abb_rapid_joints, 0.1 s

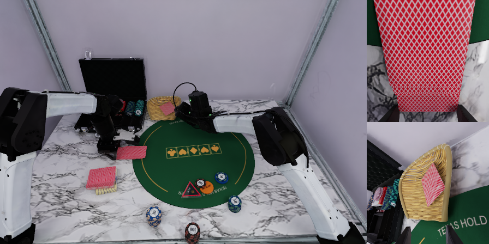R joints 37 146 111 10 3 49, 565 7 78, 77 50 -40, 12 -72 -68, 35. L joints -18 122 89 -55 4 70, 381 263 11, 1 -7 -100, -100 -3 -1, 61. Camera -160 -6 637, 76 0 -65, 0 -100 1
T_ROB_R: MoveAbsJ [36.7,145.8,111.5,10.5,3.4,49.4], vmax, fine, tool0;
T_ROB_R: g_MoveTo 35.2;
T_ROB_L: MoveAbsJ [-18.4,122.4,89.0,-55.5,4.4,70.4], vmax, fine, tool0;
T_ROB_L: g_MoveTo 61.2;

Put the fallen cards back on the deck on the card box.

T_ROB_R: g_MoveTo 36.0;
T_ROB_L: MoveAbsJ [-18.3,122.2,88.8,-55.6,4.6,70.8], vmax, fine, tool0;
T_ROB_L: g_MoveTo 76.5;
